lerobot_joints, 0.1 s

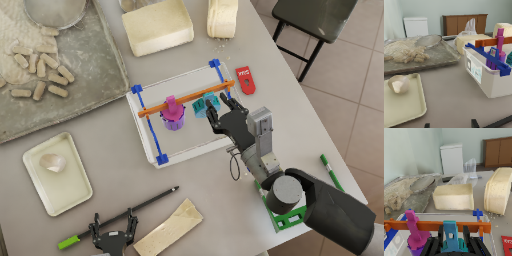R joints -10 38 -28 -118 37 2 -31, 478 -156 158, 98 15 -15, 13 -98 -14, 31. L joints 45 14 8 -118 -4 -1 -1, 341 162 49, 92 -23 -31, -24 -97 0, 70. Camera 181 27 968, 30 -12 -94, -38 -93 0
{"right_j1.pos": -9.6, "right_j2.pos": 37.6, "right_j3.pos": -28.3, "right_j4.pos": -117.8, "right_j5.pos": 36.6, "right_j6.pos": 2.1, "right_j7.pos": -31.2, "right_grip.pos": 44, "left_j1.pos": 44.7, "left_j2.pos": 13.7, "left_j3.pos": 7.8, "left_j4.pos": -117.9, "left_j5.pos": -4.1, "left_j6.pos": -0.8, "left_j7.pos": -0.9, "left_grip.pos": 100}

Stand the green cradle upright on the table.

{"right_j1.pos": -12.8, "right_j2.pos": 46.7, "right_j3.pos": -19.2, "right_j4.pos": -123.4, "right_j5.pos": 50.9, "right_j6.pos": 10.6, "right_j7.pos": -27.3, "right_grip.pos": 45, "left_j1.pos": 44.7, "left_j2.pos": 13.7, "left_j3.pos": 7.8, "left_j4.pos": -117.9, "left_j5.pos": -4.1, "left_j6.pos": -0.8, "left_j7.pos": -0.9, "left_grip.pos": 100}
